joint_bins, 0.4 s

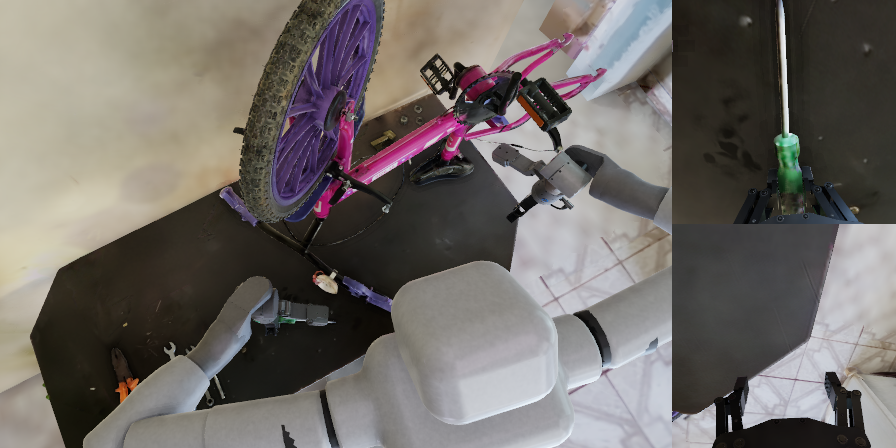R joints 97 80 -123 -115 97 62 -21, 317 -360 82, 11 -4 -99, 46 -88 9, 72. L joints -45 80 82 -127 14 32 -62, 231 289 26, -1 -1 -100, -95 32 0, 22. Camera 36 151 1221, 31 -5 -95, -28 -96 -3

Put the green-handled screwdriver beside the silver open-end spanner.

128 128 128 128 128 128 128 254 128 135 127 117 127 131 127 0
